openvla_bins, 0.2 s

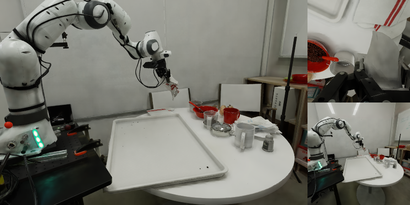R 85 -145 1256, 31 85 43, -57 -20 80, 50. Camera 459, -5 -96 -28

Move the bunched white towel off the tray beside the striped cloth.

122 148 135 126 128 132 32
